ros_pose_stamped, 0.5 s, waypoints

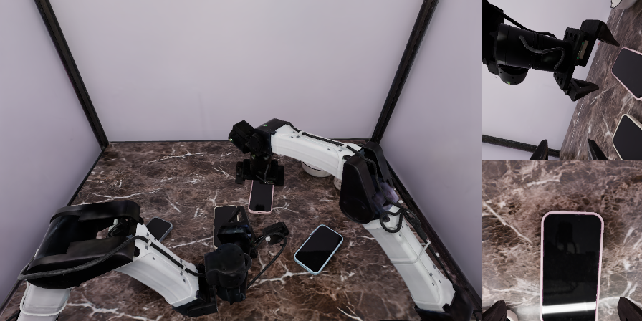R 417 -61 77, 34 -3 -94, -10 -99 -1, 94. L 235 -6 146, 99 -13 0, -3 -30 -95, 32. Camera -174 -5 666, 77 0 -64, -1 -100 -1
right_pose: {position: {x: 0.4168, y: -0.0608, z: 0.0769}, orientation: {x: 0.984, y: -0.051, z: 0.173, w: 0.004}}
right_gripper: {position: 0.0938}
left_pose: {position: {x: 0.2353, y: -0.0057, z: 0.1465}, orientation: {x: -0.542, y: 0.453, z: -0.596, w: 0.382}}
left_gripper: {position: 0.0319}

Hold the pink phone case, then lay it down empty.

right_pose: {position: {x: 0.4068, y: -0.0625, z: 0.0761}, orientation: {x: 0.986, y: -0.050, z: 0.160, w: 0.016}}
left_pose: {position: {x: 0.2102, y: -0.0701, z: 0.1493}, orientation: {x: -0.477, y: 0.521, z: -0.558, w: 0.435}}
left_gripper: {position: 0.0251}
